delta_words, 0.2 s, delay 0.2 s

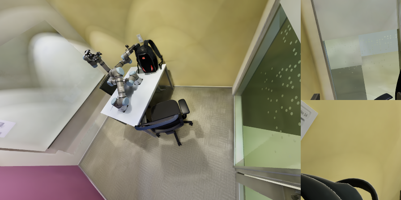R -436 490 1487, 94 -12 32, 20 -55 -81, 87. L -846 294 1128, 93 14 -35, -37 16 -92, 87. Camera 978, -34 74 58, 91 42 0

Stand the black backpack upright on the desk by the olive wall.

R left 13 down 12 away 30 tipaway 1 ccw 2 tipleft 3 open 1 L right 0 tipaway 0
